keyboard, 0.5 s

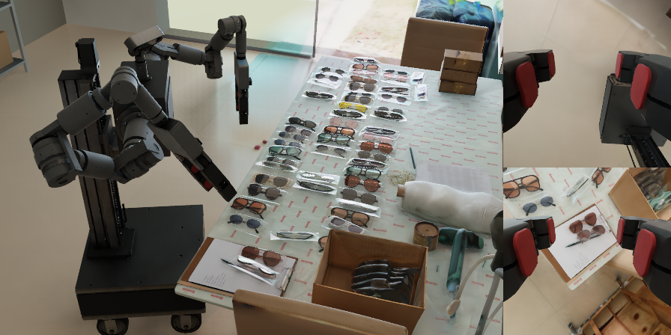R -100 1020 1374, 53 85 3, 52 -29 -80, 106. L -46 1280 2315, 0 100 0, 10 0 -100, 106. Base. Head -40 40. Camera 1324, 0 56 83, 100 0 0

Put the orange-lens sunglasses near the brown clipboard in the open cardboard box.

R> d32 f1 w26 i6 e17 j6
